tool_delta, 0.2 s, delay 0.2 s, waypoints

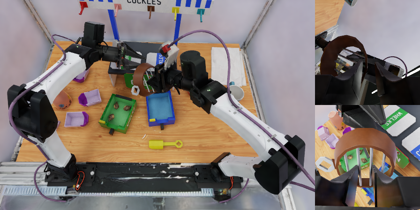R -11 588 408, -77 34 53, 62 23 75, 25. L -49 566 473, 95 31 10, 21 -81 54, 25. Camera 855, 1 89 46, 100 -2 0

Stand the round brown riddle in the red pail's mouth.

R500500500500500500486 L500497512500502500499
